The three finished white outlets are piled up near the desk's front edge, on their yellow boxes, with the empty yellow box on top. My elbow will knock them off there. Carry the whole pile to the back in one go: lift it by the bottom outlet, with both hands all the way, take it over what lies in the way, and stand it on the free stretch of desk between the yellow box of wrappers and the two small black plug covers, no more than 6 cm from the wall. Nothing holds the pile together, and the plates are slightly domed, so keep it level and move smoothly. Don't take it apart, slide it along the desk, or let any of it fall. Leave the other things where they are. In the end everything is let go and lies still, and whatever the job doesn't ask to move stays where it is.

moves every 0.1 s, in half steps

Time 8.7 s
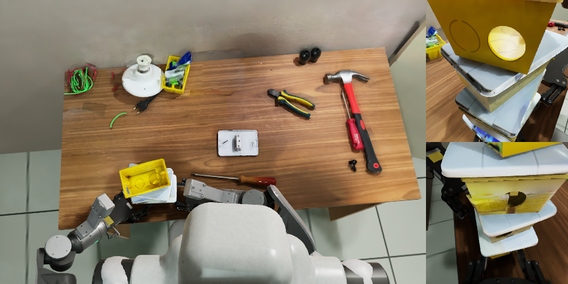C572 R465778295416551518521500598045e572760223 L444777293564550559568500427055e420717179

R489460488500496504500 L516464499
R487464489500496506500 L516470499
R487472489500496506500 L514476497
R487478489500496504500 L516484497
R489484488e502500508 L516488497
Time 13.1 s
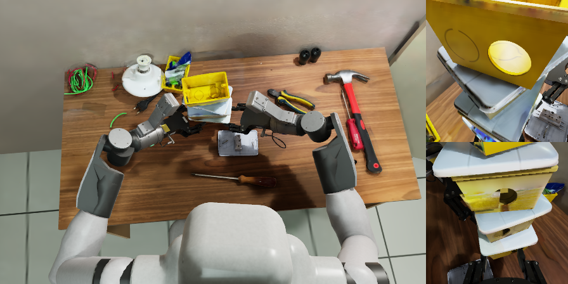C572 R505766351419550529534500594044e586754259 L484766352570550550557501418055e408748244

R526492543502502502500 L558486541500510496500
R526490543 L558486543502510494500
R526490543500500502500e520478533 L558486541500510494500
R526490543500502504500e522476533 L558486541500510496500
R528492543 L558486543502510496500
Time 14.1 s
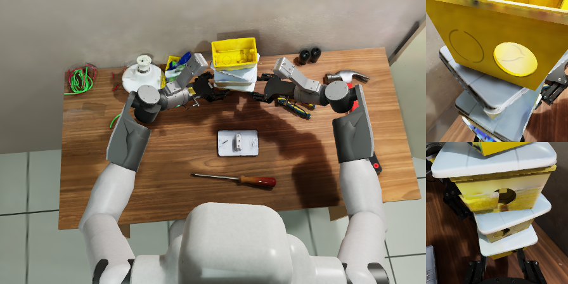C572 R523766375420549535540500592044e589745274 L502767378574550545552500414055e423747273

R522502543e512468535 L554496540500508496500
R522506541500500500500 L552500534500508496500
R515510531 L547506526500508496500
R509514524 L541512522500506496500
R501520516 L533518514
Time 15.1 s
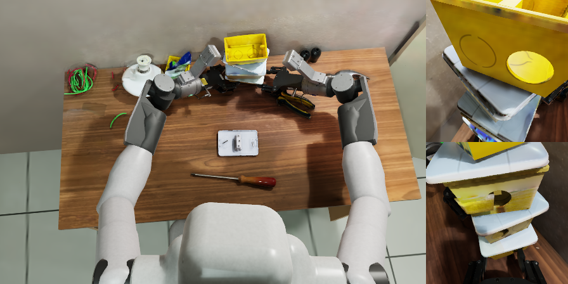C572 R531778386421550536541500591044e589738283 L510778389575550543550499413055e434744283

R490508498 L522504493
R488508499 L520504493
R486506499 L518506493
R486504499 L518504493
R488502497 L514504493
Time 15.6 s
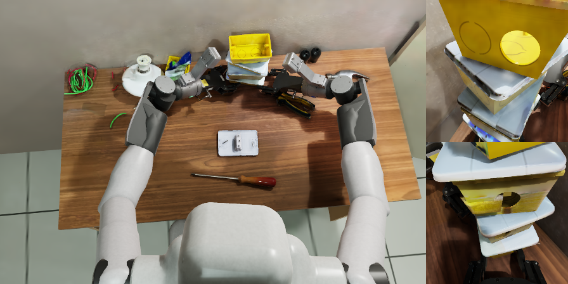C572 R532781386421550536541500591044e588738283 L510780389576549543549500413055e435744283

R492500496 L510504496
R496498494 L508504496
R500500494e514496495 L504502498
R504498492e518496493 L498500496
R510500492 L496498494
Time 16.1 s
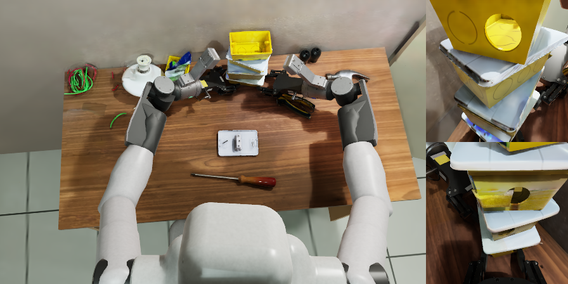C572 R532781385420549535540500592044e590737283 L510781388577549541548499412054e435744283

R508498494 L496498498
R504502496
hold
hold
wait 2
R510496496500502500528 L494494496500500500516
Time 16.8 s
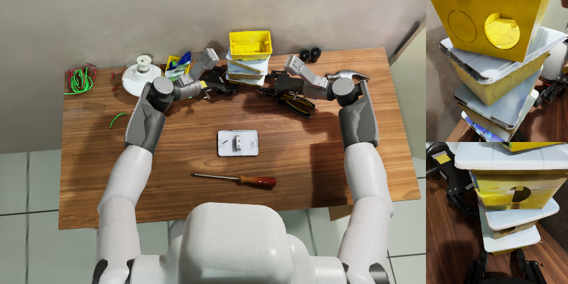C572 R532781385420549535540500592048e591737282 L510781388577549541548499412056e434744282

R516492493500502500528 L488490493500500500516
R530480489500500500518 L473480485500500500511
R541470484 L461472480
R555454479 L451456474
R559446475 L447446470
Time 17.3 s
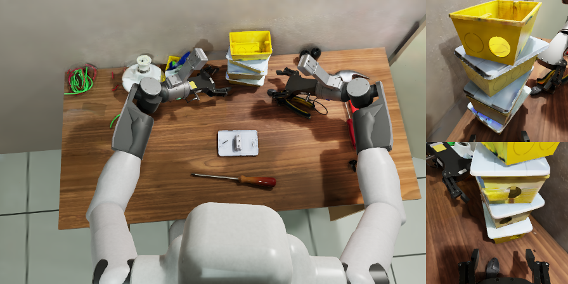C572 R541773380420549535540501592070e598736278 L501773383577549541548498412069e427745278

R553446480 L451444474
R547450482e547474478 L457450478
R526470491e533480486 L477472487
R514494499 L492492496
hold
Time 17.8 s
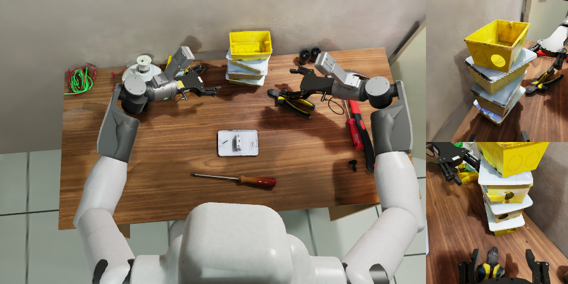C572 R549766377420549535540501592070e605733274 L494765380577548541548499412069e420744275

hold
hold
hold
hold
hold
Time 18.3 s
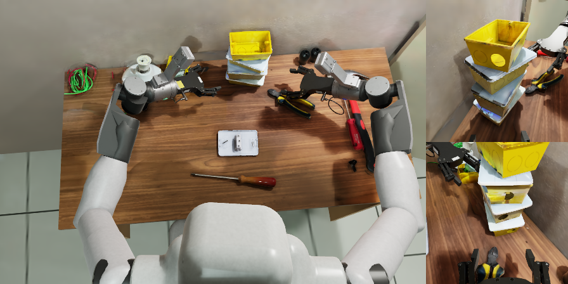C572 R549766378420549535540500592070e605732274 L494765380577548541548499412069e420744275

hold
hold
hold
hold
hold
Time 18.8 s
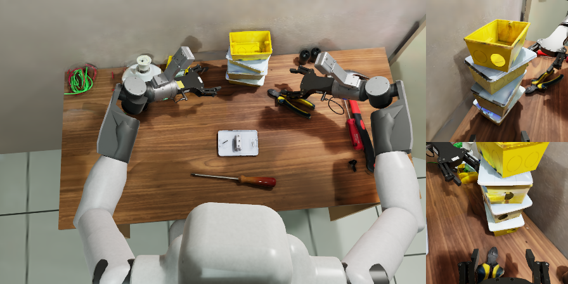C572 R549765378420549535540500592070e605732274 L494765380577549541548499412069e420744275

hold
hold
hold
hold
hold
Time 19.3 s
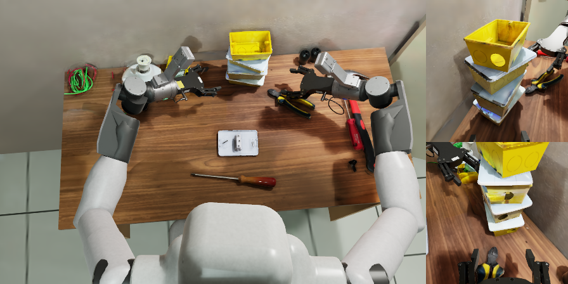C572 R549765378420549535540500592070e605732274 L494765380577549541548499412069e420744275

done
